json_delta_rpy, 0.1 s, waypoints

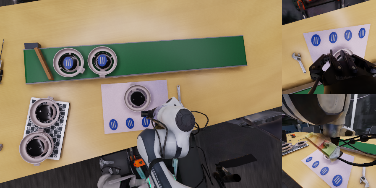R 398 53 80, 1 18 -98, 14 97 18, 40. Camera 459 171 893, 5 -10 -99, -8 -99 9

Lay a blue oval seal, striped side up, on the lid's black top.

{"arm": {"position": {"x": -39.1, "y": 13.1, "z": -45.0}, "rotation": {"roll": -10.3, "pitch": -1.7, "yaw": -4.4}}}
